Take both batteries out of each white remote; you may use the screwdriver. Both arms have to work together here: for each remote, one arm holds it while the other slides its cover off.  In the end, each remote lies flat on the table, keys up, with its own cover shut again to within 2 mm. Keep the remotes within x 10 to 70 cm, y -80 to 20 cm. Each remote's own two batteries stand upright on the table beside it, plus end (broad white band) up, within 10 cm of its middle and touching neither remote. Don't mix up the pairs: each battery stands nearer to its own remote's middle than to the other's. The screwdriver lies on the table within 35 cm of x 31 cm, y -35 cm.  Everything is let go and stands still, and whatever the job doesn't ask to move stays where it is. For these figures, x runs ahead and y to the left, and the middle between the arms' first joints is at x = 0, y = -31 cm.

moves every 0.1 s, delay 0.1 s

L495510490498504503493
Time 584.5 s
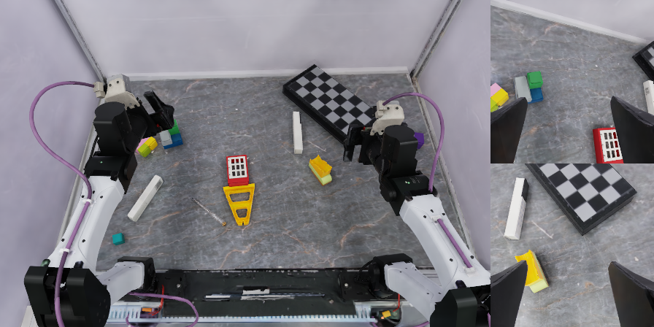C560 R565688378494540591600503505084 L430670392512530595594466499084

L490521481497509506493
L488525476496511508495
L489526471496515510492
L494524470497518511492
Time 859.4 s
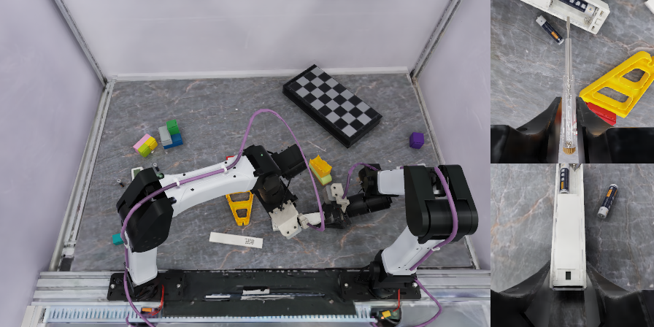C560 R535733336409540490490500599029 L508713346520598502414519453013

R502504497
R502504497 L501502500
R502504497 L501506499
R502504497 L502508499
R502504497 L501511498
R502504497 L500514497
R502504497 L500516495
R502504497 L500517492
R502504497 L501517490498501501490
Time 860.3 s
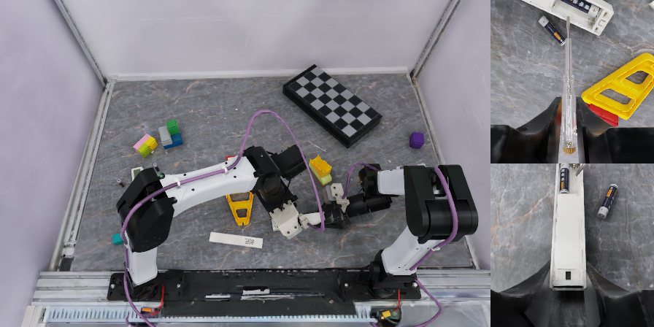C560 R535733336409540490490500599029 L509714347521598502414520453013

R502504497 L501515489497501501490
R502504497 L501514486496501501490
R502504497 L502513485496501501490
R502504497 L502513484496501501490
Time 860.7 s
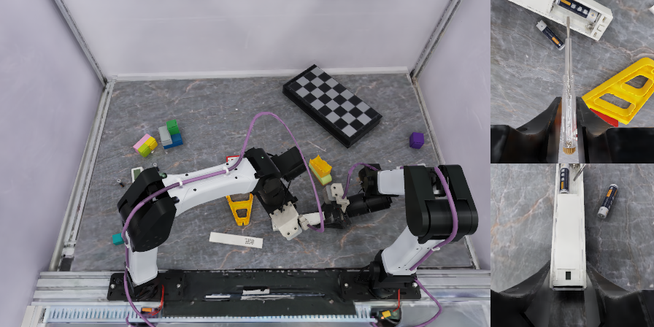C560 R535733336409540490490500599029 L509716346521598501414519453013

R502504497 L501513486496501501490
R502504497 L500512488497500502490
R502504497 L499513490493501501490
R502504497 L499513491489501501490
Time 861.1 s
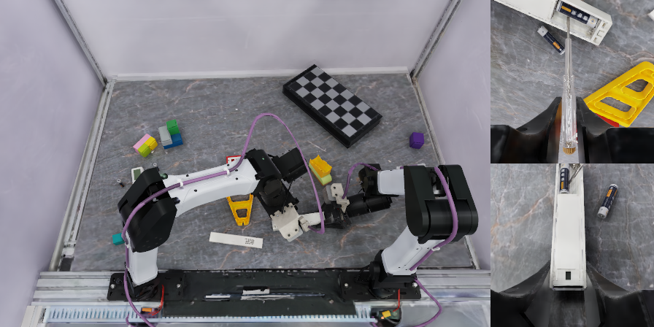C560 R535733336409540490490500599029 L510716345522598500414520453013

R502504497 L499514493485502501490
R502504497 L500513492482503500490
R502504497 L499510491481504500490
R502504497 L499506492482504499490
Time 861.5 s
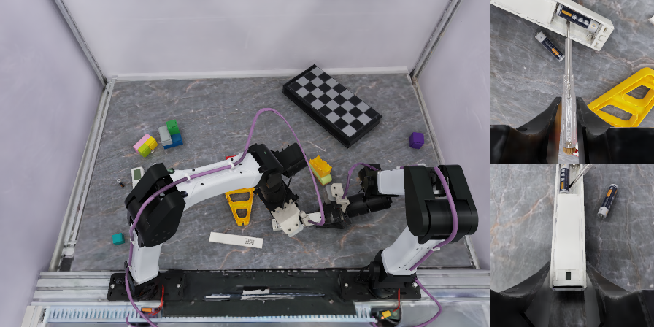C560 R535733336409540490490500599029 L510719346522597491414515452013

R502504497 L498505493483503499490
R502504497 L498504494484503499490
R502504497 L498503493487503500490
R502504497 L497502494488503500490
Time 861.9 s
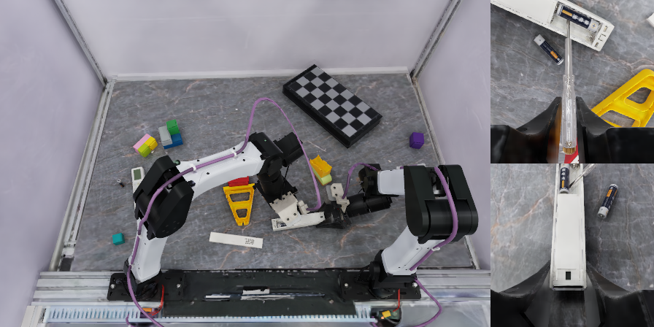C560 R535733336409540490490500599029 L510720348523595478413510451013

R502504497 L496502496489503500490
R502504497 L496502496489502500490
R502504497 L496501495491501500490
R502504497 L496502493494501501490
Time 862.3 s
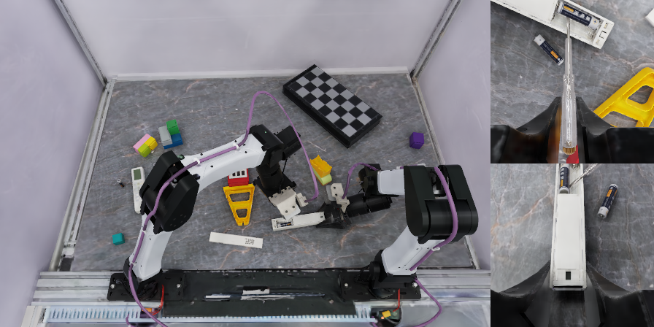C560 R535733336409540490490500599029 L510721349524593471413507451013

R502504497 L497502491495501501490
R502504497 L498502491496501501490
R502504497 L498502491496501501490
R502504497 L498502491496501501490
R502504497 L498502491496501501490
R502504497 L498502491496501501490
R502504497 L498502492496501501490
R502504497 L497502492496501501490
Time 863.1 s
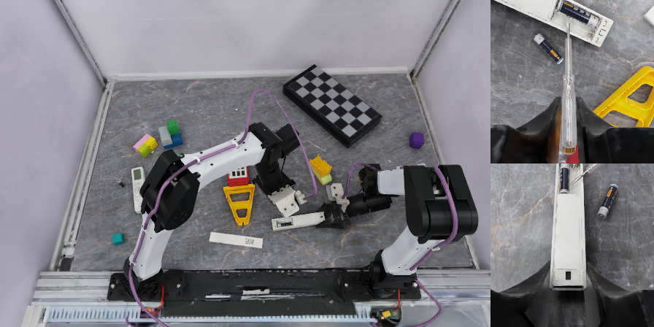C560 R535733336409540490490500599029 L510721350524592469413507452013

R502504497 L497502493497500501490
R502504497 L497501493497500502490
R502504497 L497502493
R502504497 L497502494
R502504498 L498501494
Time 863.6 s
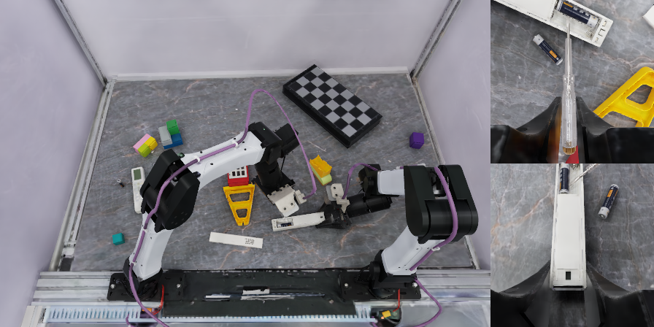C560 R535733336409540490489500599029 L510721349524592468413506452013

R502504498 L498501495
R502504498 L498501495
R502504499 L498501496
R502504499 L498501496
